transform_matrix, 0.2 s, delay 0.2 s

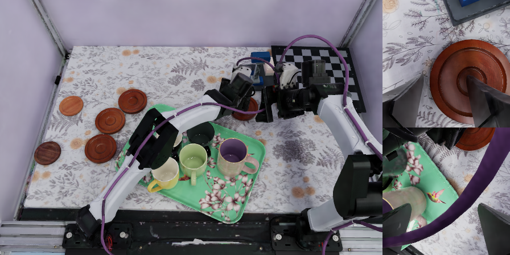R 337 -212 156, 43 50 -75, 41 -85 -33, 89. L 478 -127 28, 72 -26 -64, -34 -94 0, 55. Camera -176 4 948, 51 3 -86, 1 -100 -2
right matrix: 0.804 0.408 0.433 0.337 0.161 -0.850 0.502 -0.212 0.573 -0.333 -0.749 0.156; gripper: 0.089
left matrix: 0.606 -0.337 0.720 0.478 -0.215 -0.941 -0.260 -0.127 0.765 0.003 -0.644 0.028; gripper: 0.055

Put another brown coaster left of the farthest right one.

right matrix: 0.803 0.408 0.434 0.338 0.161 -0.850 0.502 -0.212 0.573 -0.333 -0.748 0.156
left matrix: 0.589 -0.366 0.720 0.474 -0.219 -0.930 -0.294 -0.100 0.778 0.015 -0.628 0.087; gripper: 0.056
